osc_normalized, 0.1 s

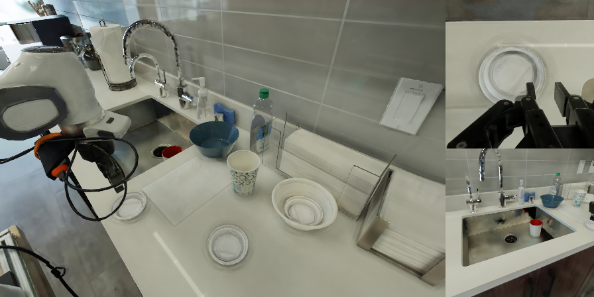R 338 26 71, 1 0 -100, 10 99 0, 28. Camera 237 -467 497, 58 54 -62, 66 -75 -4

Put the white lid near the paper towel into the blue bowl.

[0.000, 0.009, -0.046, 0.000, 0.000, 0.000, 0.37]
